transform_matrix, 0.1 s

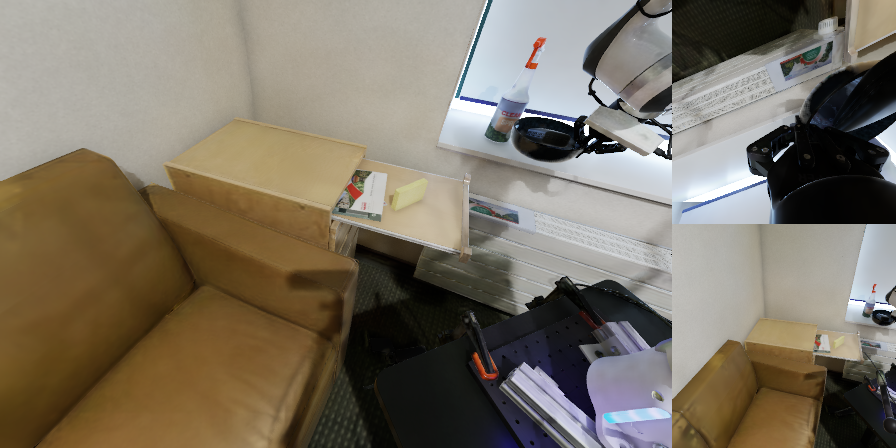R 472 -429 143, 36 -22 -91, 87 44 24, 9. Camera 62 442 484, 67 -28 -69, -34 -94 6
matrix: -0.343 0.866 0.364 0.472 0.873 0.437 -0.218 -0.429 -0.348 0.243 -0.905 0.143; gripper: 0.009

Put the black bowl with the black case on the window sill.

matrix: -0.298 0.891 0.343 0.481 0.895 0.386 -0.225 -0.474 -0.332 0.240 -0.912 0.141; gripper: 0.000
